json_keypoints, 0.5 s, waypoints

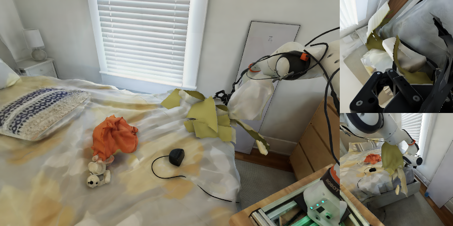R 782 -81 86, 60 65 -46, -63 3 -78, 61. Camera -68 646 712, 75 -35 -56, -40 -91 4
{"arm": {"points": [709.6, -158.8, 141.3, 807.4, -81.8, 117.7, 756.5, -79.4, 54.5]}}

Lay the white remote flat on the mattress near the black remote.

{"arm": {"points": [696.0, -156.6, 144.2, 787.1, -83.2, 107.5, 757.1, -83.1, 67.5]}}
